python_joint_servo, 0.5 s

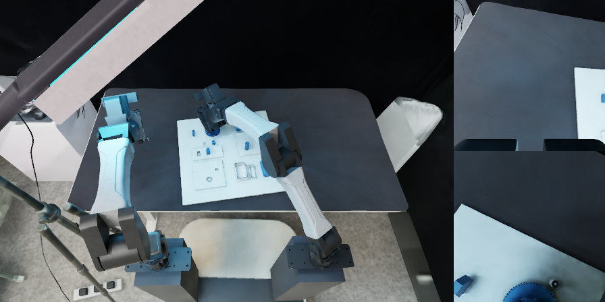R joints 34 146 128 -35 0 0, 500 87 31, 50 33 -80, 56 -83 0, 47. L joints 12 73 65 -36 0 0, 329 317 197, 70 15 -70, 21 -98 0, 0. Camera -194 41 917, 55 -1 -84, -2 -100 0
right.servo_j([0.590, 2.550, 2.233, -0.606, 0.001, 0.001])
right.gripper.move(0.047)
left.servo_j([0.207, 1.274, 1.128, -0.633, 0.002, -0.008])
left.gripper.move(0.000)

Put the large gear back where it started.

right.servo_j([0.590, 2.550, 2.241, -0.607, 0.000, -0.002])
right.gripper.move(0.005)
